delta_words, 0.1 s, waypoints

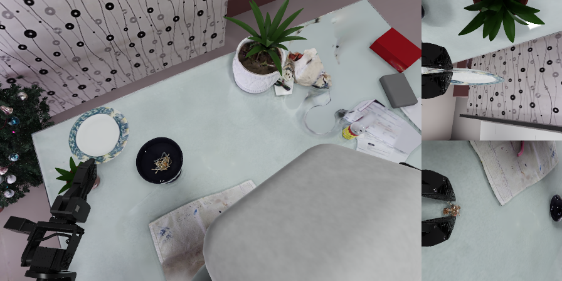R 282 834 120, -71 70 8, 12 0 99, 24. L -342 664 149, 9 30 95, 2 -95 30, 3. Camera 858, 0 95 31, 100 0 0

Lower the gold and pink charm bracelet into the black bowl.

R left 12 up 21 away 1 tipaway 0 close 24 L right 0 tipaway 0 close 3
